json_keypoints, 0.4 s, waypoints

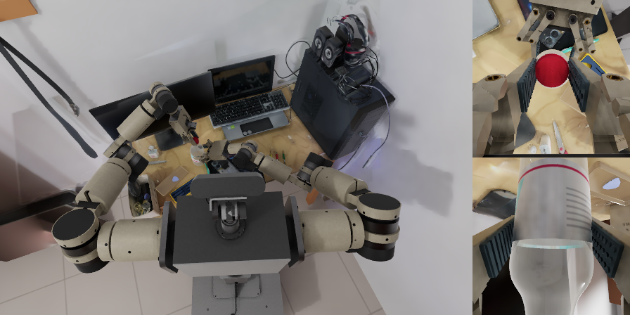R 472 152 116, 28 78 -56, -94 34 0, 56. L 473 151 227, -5 -27 -96, -98 17 1, 30. Camera -188 -18 1236, 49 -1 -87, -5 -100 -2
{"right": {"points": [438.0, 59.0, 183.7, 507.5, 139.6, 116.6, 436.0, 165.2, 116.3]}, "left": {"points": [479.1, 183.6, 342.4, 448.1, 155.8, 227.1, 497.2, 147.2, 226.8]}}

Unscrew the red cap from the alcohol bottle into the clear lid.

{"right": {"points": [437.5, 58.8, 183.4, 502.0, 141.7, 116.6, 440.1, 163.7, 116.5]}, "left": {"points": [468.8, 183.9, 343.1, 461.4, 149.8, 227.9, 481.3, 151.8, 227.7]}}
